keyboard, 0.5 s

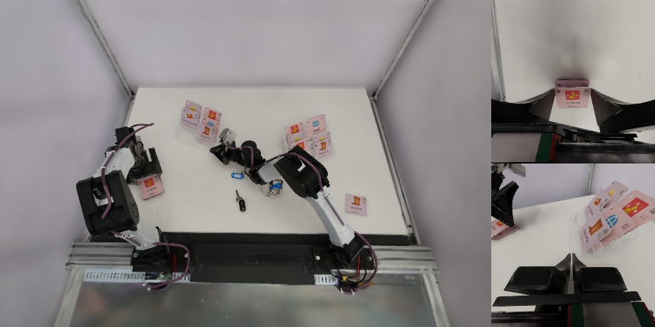R -140 902 587, -88 5 47, 47 -2 88, 0. L -381 905 463, -11 95 28, 92 0 39, 78. Camera 941, -1 87 50, 100 1 0

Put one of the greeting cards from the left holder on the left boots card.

L> z13
